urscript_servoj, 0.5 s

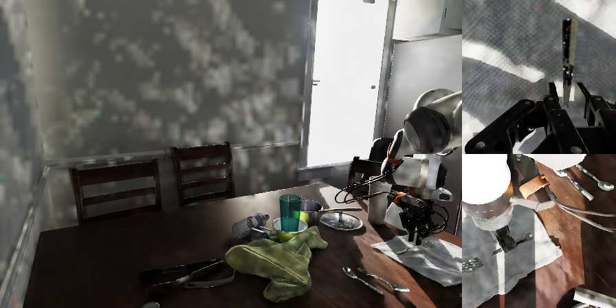R joints -43 52 -30 -90 32 131 35, 636 259 47, -3 -1 -100, 50 87 -2, 26. Camera -574 190 586, 78 59 -22, 60 -80 2
servoj([-0.7528, 0.9046, -0.5150, -1.5721, 0.5592, 2.2943, 0.6125])
rq_move(181)

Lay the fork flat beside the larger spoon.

servoj([-0.7832, 0.9636, -0.4840, -1.5311, 0.5769, 2.3448, 0.6064])
rq_move(179)
